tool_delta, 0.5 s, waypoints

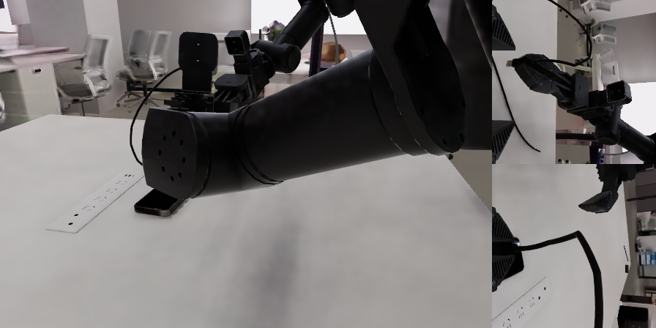R -92 225 801, -43 38 -82, -88 3 48, 15. L -54 172 663, 0 22 97, 100 8 -2, 76. Camera 362, 0 37 93, 100 0 0

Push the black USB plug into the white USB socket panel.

R494549503462498517485 L483501431521471485519
